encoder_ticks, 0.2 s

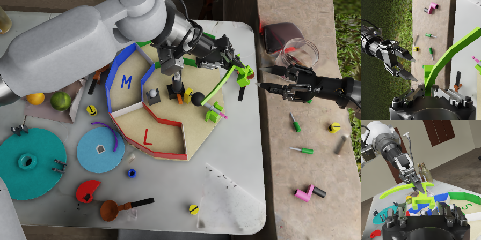R joints -105 -24 46 89 110 7 -66, 491 -208 260, 26 95 -16, 88 -30 -37, 60. L joints 140 63 -120 -85 -12 -27 48, 513 -155 263, 6 -73 -68, -6 68 -73, 12. Camera 122 -27 896, 37 1 -93, 4 -100 0
858,1775,2569,3062,3296,2123,1294,60,3638,2766,679,1076,1916,1745,2594,12

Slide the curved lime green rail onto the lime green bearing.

858,1775,2569,3061,3296,2123,1294,59,3630,2806,719,1030,2016,1759,2618,0
